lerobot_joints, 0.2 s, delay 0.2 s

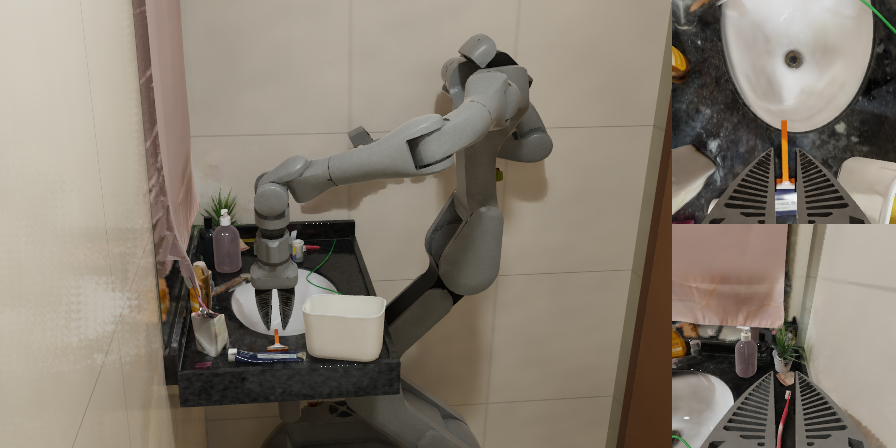R joints -146 3 10 -167 -1 -36 9, 390 -278 213, 93 -3 -37, 1 -100 9, 24. L joints 1 61 103 -93 -17 25 -64, 512 276 47, -1 -17 -98, -100 2 0, 26. Camera 534 1786 836, -10 -93 -34, -99 10 0
{"right_j1.pos": -145.9, "right_j2.pos": 2.9, "right_j3.pos": 10.3, "right_j4.pos": -166.7, "right_j5.pos": -0.9, "right_j6.pos": -36.1, "right_j7.pos": 8.6, "right_grip.pos": 20, "left_j1.pos": 1.4, "left_j2.pos": 61.3, "left_j3.pos": 102.6, "left_j4.pos": -93.0, "left_j5.pos": -16.8, "left_j6.pos": 25.5, "left_j7.pos": -63.7, "left_grip.pos": 21}

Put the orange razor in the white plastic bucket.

{"right_j1.pos": -145.9, "right_j2.pos": 2.9, "right_j3.pos": 10.3, "right_j4.pos": -166.7, "right_j5.pos": -0.9, "right_j6.pos": -36.1, "right_j7.pos": 8.6, "right_grip.pos": 22, "left_j1.pos": 3.0, "left_j2.pos": 60.6, "left_j3.pos": 102.8, "left_j4.pos": -91.5, "left_j5.pos": -17.1, "left_j6.pos": 24.9, "left_j7.pos": -62.1, "left_grip.pos": 23}
